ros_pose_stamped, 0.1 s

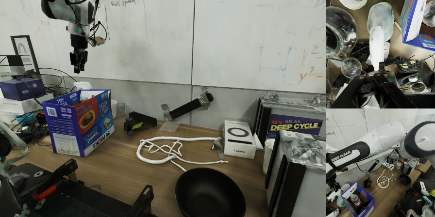R 573 514 328, -3 24 -97, -89 -45 -9, 52. Camera 1 -245 416, 84 42 -34, 44 -90 -3
pose: {position: {x: 0.5735, y: 0.5144, z: 0.3276}, orientation: {x: -0.848, y: 0.516, z: 0.074, w: 0.096}}
gripper: {position: 0.0518}

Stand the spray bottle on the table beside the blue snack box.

pose: {position: {x: 0.5945, y: 0.5247, z: 0.3196}, orientation: {x: -0.854, y: 0.512, z: 0.041, w: 0.079}}
gripper: {position: 0.0519}
